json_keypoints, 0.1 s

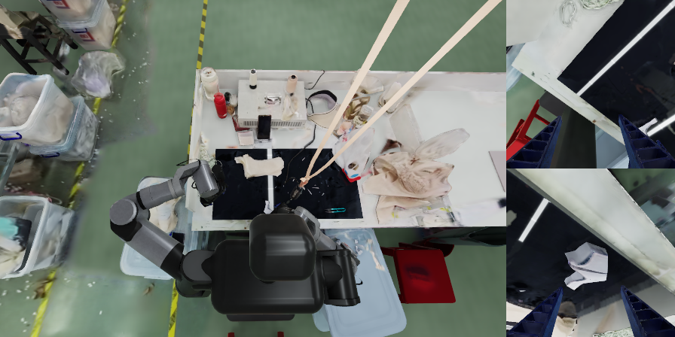R 245 -56 47, 25 23 -94, -68 73 0, 68. L 290 200 182, 0 0 -100, 70 -72 -1, 68. Camera 65 49 1215, 34 -2 -94, -1 -100 1
{"right": {"points": [215.1, -83.7, 160.1, 275.5, -87.9, 47.5, 215.2, -23.4, 47.4]}, "left": {"points": [290.1, 199.6, 301.8, 320.1, 168.6, 181.5, 259.1, 231.5, 182.0]}}

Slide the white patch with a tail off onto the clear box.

{"right": {"points": [214.5, -83.6, 156.6, 274.6, -87.6, 43.9, 214.6, -23.4, 43.8]}, "left": {"points": [290.1, 199.6, 302.0, 320.3, 168.5, 181.8, 258.9, 231.8, 182.3]}}
